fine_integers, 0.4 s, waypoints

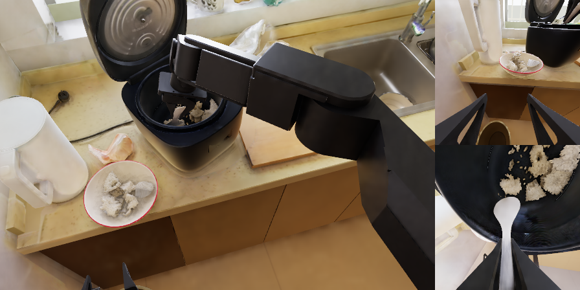R 593 36 204, -5 28 -96, -23 -94 -26, 15. L 307 253 89, 97 7 -24, 7 -100 0, 70. Camera 113 71 773, 54 -15 -83, -27 -96 0
59270,3636,20390,-28439,3171,1223,1498,30679,25262,8947,-24385,-822,-19066,7007

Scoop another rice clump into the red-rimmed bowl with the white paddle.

59605,2529,19095,-28313,3212,2363,0,30727,25324,8948,-24389,-790,-19076,7042
